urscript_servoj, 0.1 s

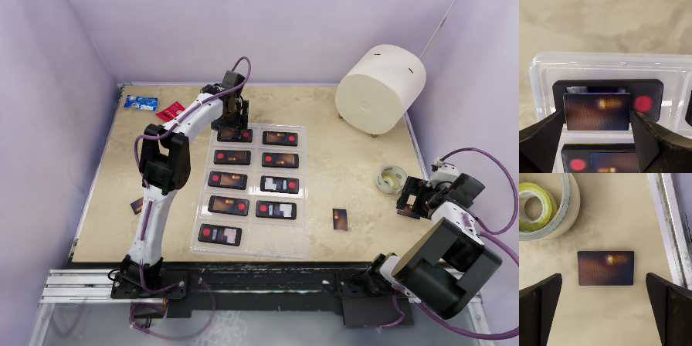R joints -45 71 30 -12 -17 -21, 223 -471 48, 60 -19 -78, -31 -95 -1, 87. L joints -24 139 122 -46 -11 -18, 515 105 47, 47 -1 -88, -5 -100 -2, 69. Camera -111 11 859, 48 -1 -88, 0 -100 1
servoj([-0.7805, 1.2405, 0.5173, -0.2128, -0.3002, -0.3621]) # right
rq_move(0) # right
servoj([-0.4109, 2.4342, 2.1339, -0.8017, -0.1836, -0.3154]) # left
rq_move(54) # left

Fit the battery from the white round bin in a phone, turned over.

servoj([-0.7843, 1.2388, 0.5176, -0.2120, -0.3030, -0.3631]) # right
rq_move(1) # right
servoj([-0.4130, 2.4276, 2.1360, -0.7947, -0.1814, -0.3138]) # left
rq_move(93) # left
